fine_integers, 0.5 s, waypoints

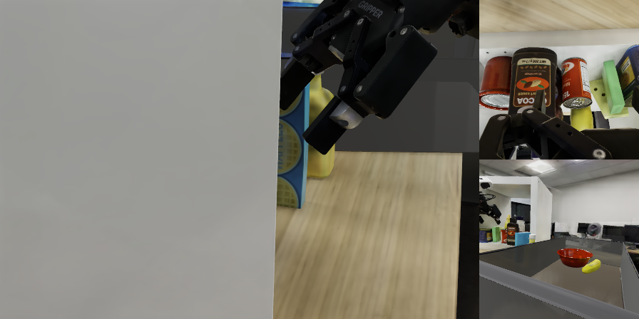R 416 39 164, 58 31 -75, -47 88 -1, 87. Camera 323 587 378, 22 -89 -40, -97 -24 0
41622,3943,16415,-5968,23617,2154,8741

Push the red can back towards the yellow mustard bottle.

done
